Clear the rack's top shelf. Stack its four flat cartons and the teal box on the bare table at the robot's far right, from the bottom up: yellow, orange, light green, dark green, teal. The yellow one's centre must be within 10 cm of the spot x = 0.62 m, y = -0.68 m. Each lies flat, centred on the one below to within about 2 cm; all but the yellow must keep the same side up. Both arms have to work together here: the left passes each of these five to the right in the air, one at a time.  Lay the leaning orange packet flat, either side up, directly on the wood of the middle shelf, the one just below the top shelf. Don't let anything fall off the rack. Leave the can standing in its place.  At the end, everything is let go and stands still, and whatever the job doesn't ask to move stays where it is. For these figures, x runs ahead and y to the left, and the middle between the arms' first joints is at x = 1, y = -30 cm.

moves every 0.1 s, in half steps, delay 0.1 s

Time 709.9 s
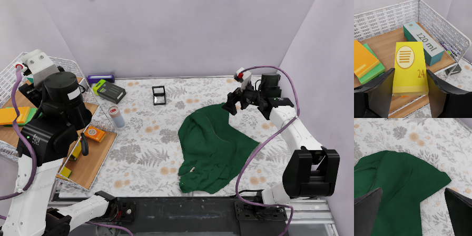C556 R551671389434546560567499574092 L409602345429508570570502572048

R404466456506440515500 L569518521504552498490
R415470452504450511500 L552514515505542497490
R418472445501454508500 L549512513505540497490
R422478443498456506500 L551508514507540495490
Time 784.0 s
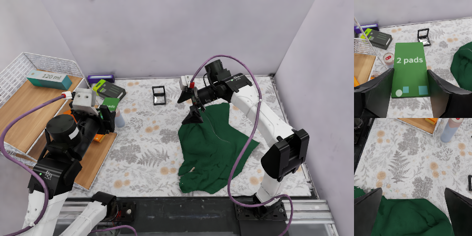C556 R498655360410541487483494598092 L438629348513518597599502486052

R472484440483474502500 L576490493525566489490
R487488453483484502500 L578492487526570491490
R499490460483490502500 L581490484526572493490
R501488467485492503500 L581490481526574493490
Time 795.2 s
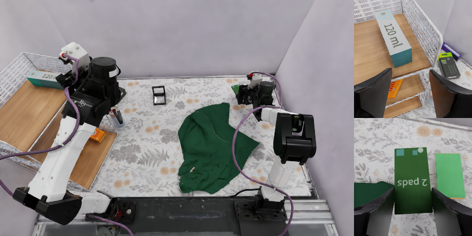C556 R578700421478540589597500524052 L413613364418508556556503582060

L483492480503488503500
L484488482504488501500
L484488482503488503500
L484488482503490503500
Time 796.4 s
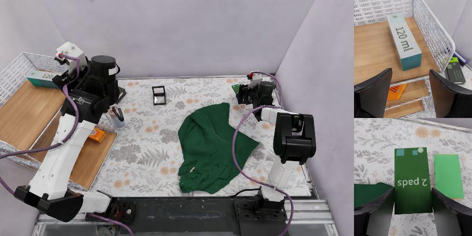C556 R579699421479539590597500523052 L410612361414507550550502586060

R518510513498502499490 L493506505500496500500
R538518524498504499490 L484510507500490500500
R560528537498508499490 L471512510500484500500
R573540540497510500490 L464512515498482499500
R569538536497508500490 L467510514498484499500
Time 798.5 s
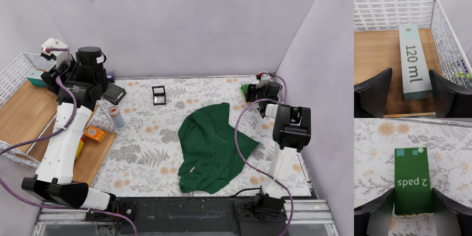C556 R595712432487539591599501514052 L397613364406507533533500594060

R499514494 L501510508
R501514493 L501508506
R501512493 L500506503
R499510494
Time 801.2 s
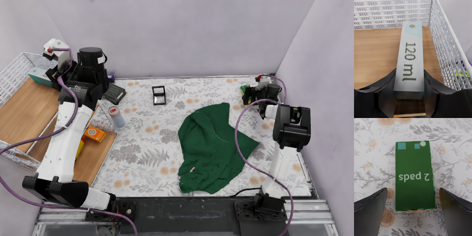C556 R595715431485542589599501516076 L397615365406507533533501594035

R503470503507500498500 L500490500
R505458494507502498500 L501482498
R504432480506500499500 L507470482500506500490
R504404467508498499500 L512458463500510500490
R503394474511498499500 L512460461503510500490
R483384470513488497516 L521458450506516499490
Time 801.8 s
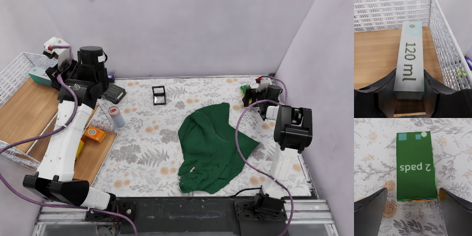C556 R595714427485544588599502516076 L397614365406508534534505594035

R460400464510478498516 L523456444507522498490
R445426454503472500512 L528460445507524498490
R431432448503466500500 L531474453504528498490
R423430446503462500500 L537488468500532500490
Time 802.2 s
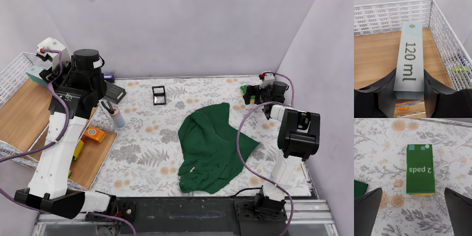C556 R593702422480541589598501521092 L401608358410507543543501590035

R412428443503458500500 L544500482497536500490
R425438456504466498500 L535498493500528500490
R422438456506464499500 L536492494504528498490
R422444450503462500500 L538488492507530498490
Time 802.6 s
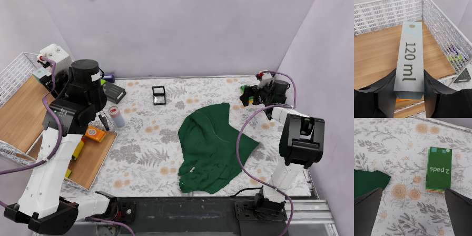C556 R585695416468540586594501535092 L406608354416508554555505584035

R414442441503458500500 L546488489507536498490
R427446450503466500500 L537486490508530496490
R424442447504464501500 L536484488509530495490
R422444443503464500500 L539486491508530496490
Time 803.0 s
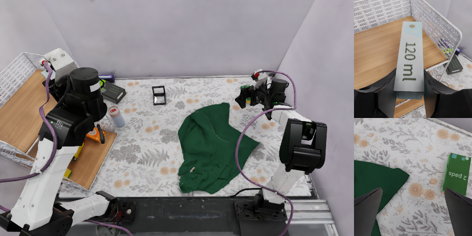C556 R576690411456540580588501548092 L411608351425509565566505575035

R415444437502460501500 L547490490507536498490
R428450445502466501500 L538490495507528498490
R425448443502464501500 L536490494508528496490
R425446440502462501500 L536488494509530495490
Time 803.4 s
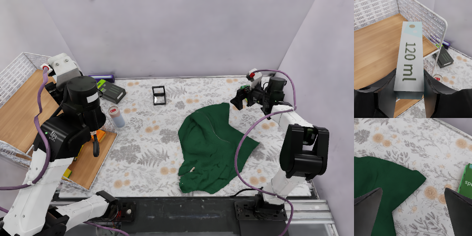C556 R567685405445540573580501560092 L416607349434509575575505566035

R416440435502458501500 L546492494507536495490
R429440448504464501500 L538490495507530495490
R429430448507464501500 L534496500508530494490
R429424448509464502500 L534506503507532495490
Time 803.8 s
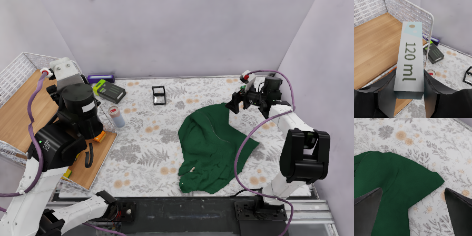C556 R559683399436542564572503570092 L421607348444509582583504556035

R418418439509460502500 L540514505505538497490
R430424449509466502500 L536502507508532496490
R430426447509462502500 L540498508511536493490
R429430441506460502500 L545498512512538492490
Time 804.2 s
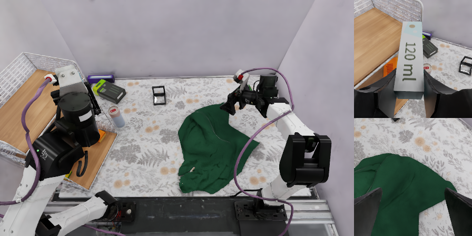C556 R549677393427541554560503580092 L424611347455511589589506544035

R425434437506458502500 L546504510512542492490
R416432429505454504500 L549506513511544493490
R414434423505452504500 L551502511514548493490
R424436429505456504500 L548496511515544492490
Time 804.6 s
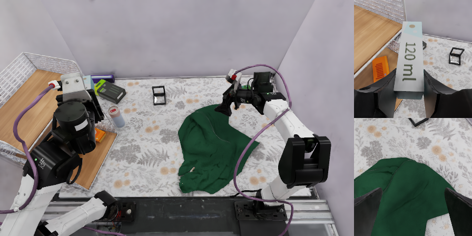C556 R540672387419542541546502589092 L428616347471513595596505529035

R424438426503454505500 L551496511515546492490
R424440423503452505500 L557494513515548492490
R428446427501454506500 L554490511516546493490
R424452426501452506500 L555488509518548491490
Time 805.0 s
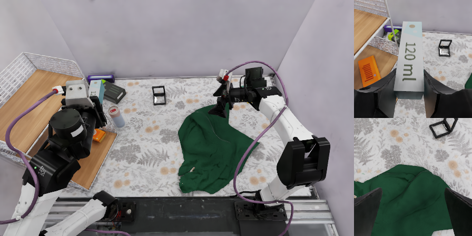C556 R529665379413541526529500596092 L432621347487515598599504513035

R422462425496452505500 L559486507520552491490
R431472429493456505500 L556480508520548491490
R429468425492456504500 L560478506522552492490
R429464423493454505500 L565476507522554492490
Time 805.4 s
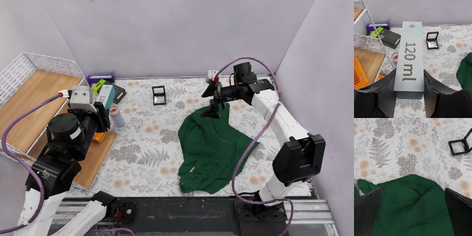C556 R519661372409541509509498600092 L436627347504518598600502496035

R434464426493456505500 L559474505525550492490
R430462421493454505500 L560476500525552492490
R433464418491454505500 L562474497526556493490
R439466423491458505500 L556470495528552495490
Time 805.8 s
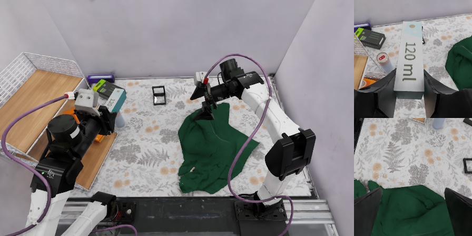C556 R508657366409541492490497599092 L441632348521519596598498479035

R448468425489462504500 L560476490528556495490
R458470429489466504500 L567484485529562496490
R472474443489476504500 L568490481529568496490
R484480453488482505500 L569494480529572496490
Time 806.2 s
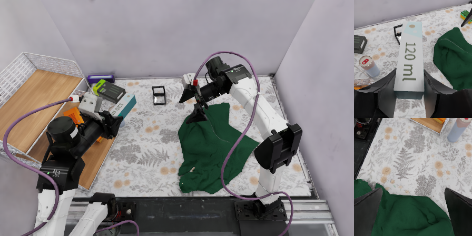C556 R500654360412542478474497596092 L446637347540519590592494460035

R495484462488490505500 L569492477531574497490
R496482471489492507500 L570494472531576497490
R495482475492492506500 L568498471531576497490
R495480475492492506500 L566506471530574499490
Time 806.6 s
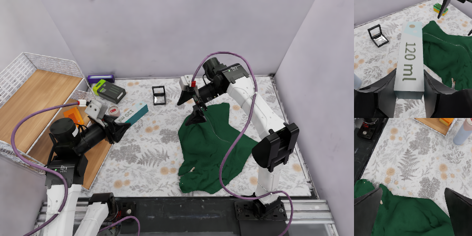C556 R499654357413542474471499596092 L453643345563515576578491438035

R495482478492494506500 L563512472528574500490
R496488483493496505500 L558514471528572500490
R496496489 L549506473528562500490
R498498493 L540504474527554499490
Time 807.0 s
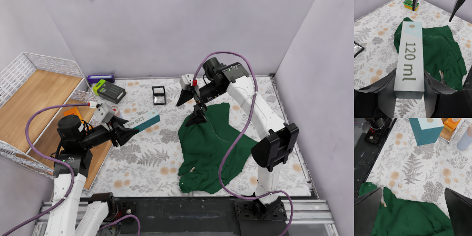C556 R499652355413539471468501595092 L460649343582513555557490418035

R476500488 L539494481527538499490
R454502480501498498500 L540490486526528501490
R435502475501496498500 L540490492523520501490
R434496476 L535488498521516500490
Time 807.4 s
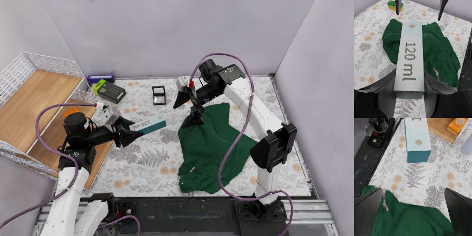C556 R494652352413538467465503594092 L465651342590511543544492411035

R445494488506502499500 L525492505518508500490
R459498499505506497500 L519492508514506499490
R469498506507508498500 L513490503514504499490
R475500508508508496500 L510486501513504497490
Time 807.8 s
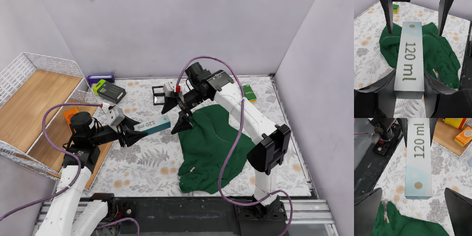C556 R486652347415536462461503592092 L468652342591510541541495409035

R480500509508508496500 L507486498513504497490
R482502509507508495500 L508488496513506497490
R484504510507508495500 L508488496513506497490
R483504512508508496500 L508488496513506497490
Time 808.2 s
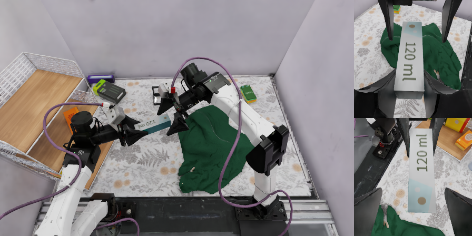C556 R482651345415536462460504592092 L468652343590510542542495409035

R481504513508508496500 L507488495511506499490
R484504516508508496500 L505488497508506499490
R490506518508510496500 L503492497507504498490
R495506522508510496500 L503494497506504499490
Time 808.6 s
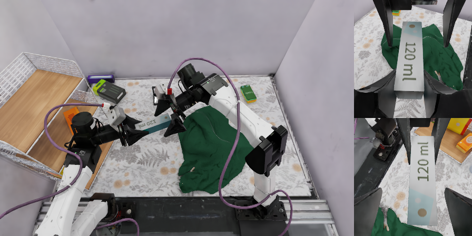C556 R479651344415536461459504591092 L469652343591508541541498409035

R496508523509510495500 L501496496
R499508520507510495500
R499508520507508495500
R499506517507508495500
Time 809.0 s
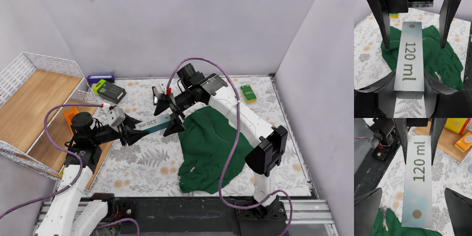C556 R479651345415536462461503592092 L469651343592507539539499408035

R500506513505506497500
R499502507
hold
hold
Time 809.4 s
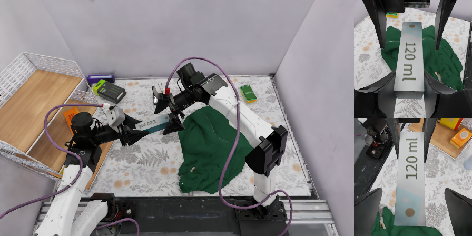C556 R479652347414539466464501593092 L469651343592507539539499408035

R503500497
R502498494
R501498496
R501496496
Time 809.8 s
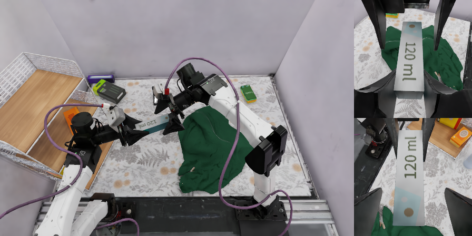C556 R479652347414539466464501593092 L469651343592507539539499408035

R501494496
R501494496
R501494496
R501494496
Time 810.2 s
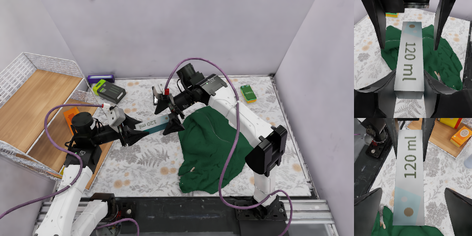C556 R479653347415539466464502593092 L469651343592507539539499408035

R501492498
R501492498
R501492498
R501492498
R500492497
R500492497
R501494498
R500496497
R500496497
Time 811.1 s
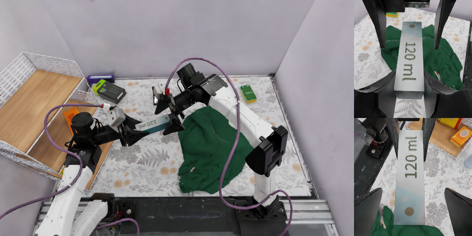C556 R479652346414539466464501593092 L469651343592507539539499408035

R500496500
R500498500
hold
R500498500499498502460
R500498500500498500460
R500498500500500500460
R499502502500500500460
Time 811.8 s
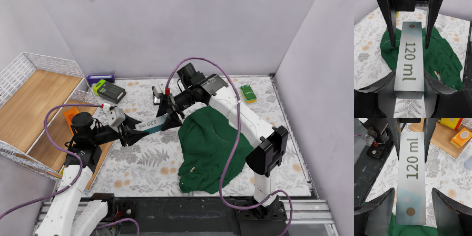C556 R479651346414539466463501593052 L469651343592507539539499408035

R499508502498500499460
R500508503498500499466
R500508503498500499466
R499508502498500499466
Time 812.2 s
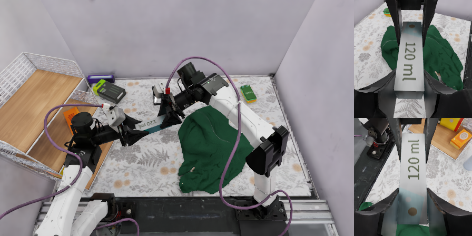C556 R479651346414538466463501593035 L469651343592507539540499408035

R500508503 L501500498498500499523
R500508503 L501500498498500499523
R499508502 L501500498500500500522
R499508502
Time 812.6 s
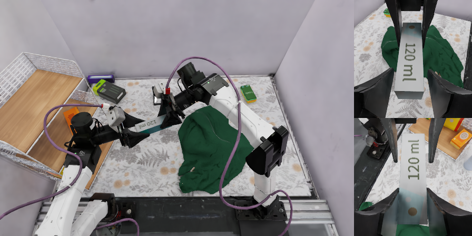C556 R479651346414539466463501593035 L469651343592507540540500408056

R499508502 L502506501
R497508503 L502508501
R499508502 L502508501
R512506507500504500490 L491498498497496500500
R527506515500508500490 L484490494497490500500
R551502527502516501490 L470476496497478500500
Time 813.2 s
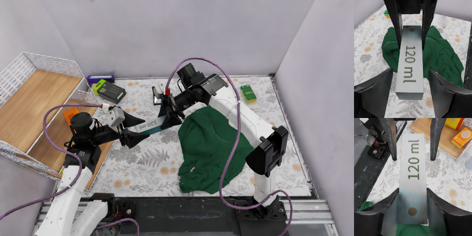C556 R479653346415539465463503593035 L469650343592507540540500408057

R572484539506524505490 L460464495496468502500
R567464535512522507490 L462468499494470501500
R567456538515526510490 L468482513489470501500
R565462541516526508490 L474498525483470502500
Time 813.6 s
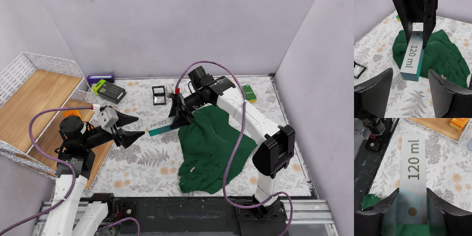C556 R488659350414541471472509596035 L465643341587505549549506413057

R572484547510532506490 L474508538479466503500
R555484543510526503490 L479512532480472502500
R556486549510528503490 L480510533483472502500
R556484549513530503490 L482510534485472503500
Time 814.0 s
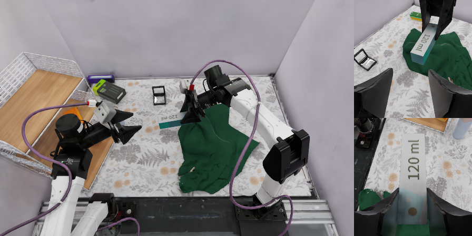C556 R499659357410540484485506599035 L462640345579507561561504421057

R570490553510534503490 L481504541485468503500
R560482547512530502490 L483502536487474503500
R562480554513532503490 L480504536487472503500
R560484553513532503490 L479504535487470503500
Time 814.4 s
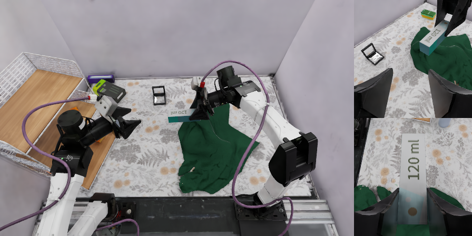C556 R508661363408540496498506600035 L460639349571510569570503428057

R570492556512536502490 L478500539487468503500
R560484550513532500490 L482500531487474503500
R560482556513532500490 L483504527489476501500
R562484554513532500490 L485508521490480502500
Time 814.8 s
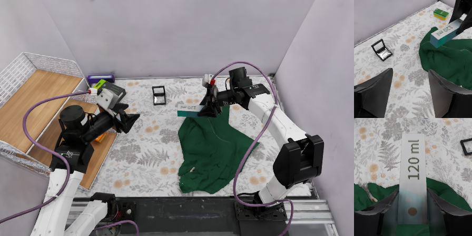C556 R517664370409540509512506599035 L458637354562513577577502437057

R572490560513536500490 L487506518492482501500
R564488551511532499490 L490504515492486501500
R564484554513532500490 L491502511494490501500
R563482555514534499490 L495504506494494501500
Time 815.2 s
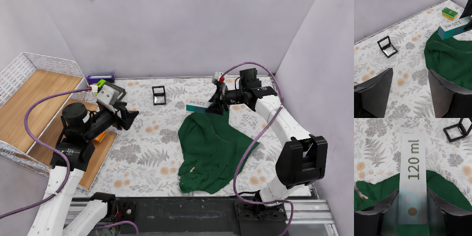C556 R526667376411540521526507596035 L456638357557516581582502442057

R574488562513538500490 L496506502496496499500
R564484554513534497490 L500504500
R562488557514534499490
R561492558514536499490
